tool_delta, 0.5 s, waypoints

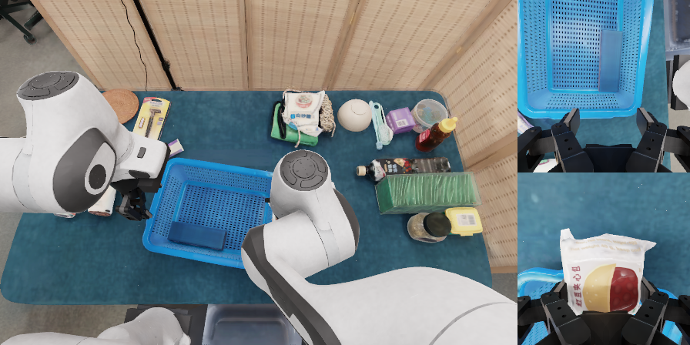R 65 698 152, 0 100 1, 3 0 -100, 76. L -242 599 172, 5 99 -16, -11 -16 -98, 66. Camera 839, 0 93 37, 100 0 0

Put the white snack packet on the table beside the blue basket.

R566523533500499497501 L510504605484511505501
